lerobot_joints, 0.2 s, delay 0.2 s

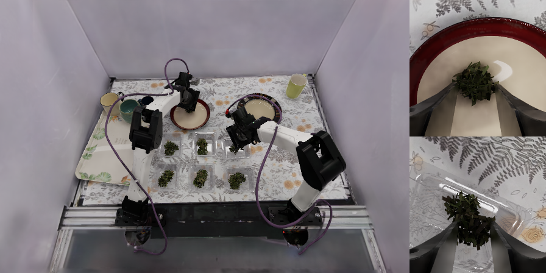R joints 34 98 62 -27 3 6, 309 -104 54, 41 20 -89, 46 -89 1, 35. L joints -18 137 113 -33 1 2, 536 126 31, 51 -19 -84, -35 -94 0, 42. Camera -183 28 944, 51 2 -86, 0 -100 -2
{"right_j1.pos": 34.1, "right_j2.pos": 97.5, "right_j3.pos": 61.6, "right_j4.pos": -26.8, "right_j5.pos": 2.8, "right_j6.pos": 6.3, "right_grip.pos": 42, "left_j1.pos": -18.4, "left_j2.pos": 137.3, "left_j3.pos": 112.7, "left_j4.pos": -32.6, "left_j5.pos": 1.1, "left_j6.pos": 1.8, "left_grip.pos": 51}

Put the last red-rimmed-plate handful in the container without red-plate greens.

{"right_j1.pos": 34.2, "right_j2.pos": 97.6, "right_j3.pos": 60.3, "right_j4.pos": -25.6, "right_j5.pos": 2.8, "right_j6.pos": 5.9, "right_grip.pos": 56, "left_j1.pos": -18.3, "left_j2.pos": 139.1, "left_j3.pos": 113.5, "left_j4.pos": -33.2, "left_j5.pos": 1.1, "left_j6.pos": 1.9, "left_grip.pos": 39}
